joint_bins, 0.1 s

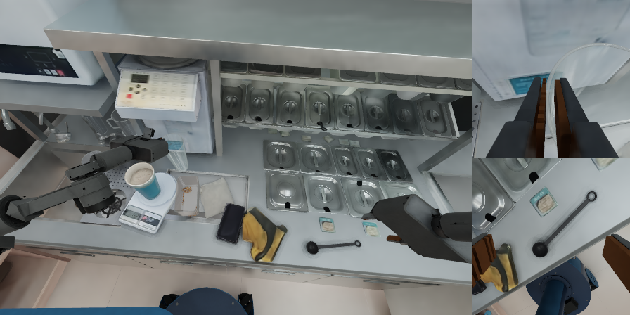R joints 67 5 -114 -74 -113 -103, 381 -501 415, 28 3 -96, -66 -72 -21, 68. L joints -31 72 -83 -52 59 -64, 691 129 380, 79 -24 -57, -25 -97 6, 5. Base. Camera 236 -117 908, 59 -3 -81, -1 -100 3

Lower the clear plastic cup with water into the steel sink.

128 128 128 128 128 128 255 138 116 106 159 130 112 0 128 128 128
